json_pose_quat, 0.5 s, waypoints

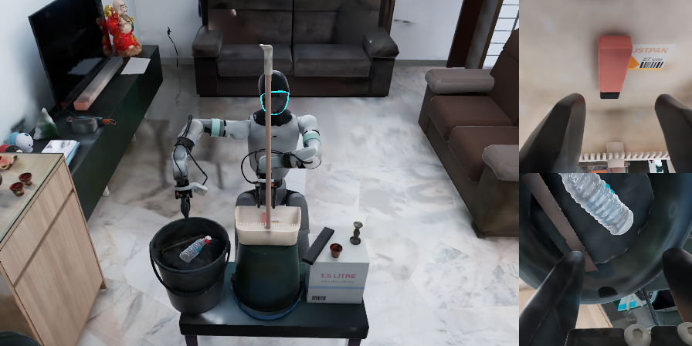R 265 -365 846, 42 2 -91, 91 6 42, 51. L 208 -55 813, 51 -5 -86, 13 99 2, 50. Camera 1514 -216 1900, -81 8 -58, 10 99 0
{"right": {"position": [0.265, -0.365, 0.846], "rotation": [0.148, 0.670, 0.711, 0.155], "gripper": 0.051}, "left": {"position": [0.208, -0.055, 0.813], "rotation": [0.264, 0.067, 0.962, -0.009], "gripper": 0.050}}

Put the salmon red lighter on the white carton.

{"right": {"position": [0.264, -0.365, 0.846], "gripper": 0.052}, "left": {"position": [0.220, -0.057, 0.771], "rotation": [0.257, 0.061, 0.964, -0.016]}}
